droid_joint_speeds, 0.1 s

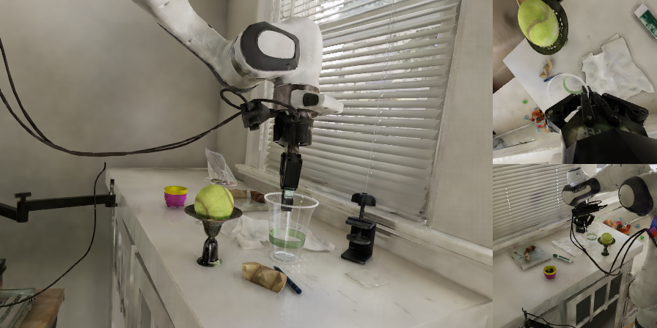R joints 5 7 -4 -111 -11 114 24, 572 -31 90, -6 -18 -98, 30 93 -19, 7. Camera 317 -591 241, 29 95 -13, 96 -28 9

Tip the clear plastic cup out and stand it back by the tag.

[0.06, 0.17, 0.01, 0.11, -0.22, -0.07, 0.16, 0.92]
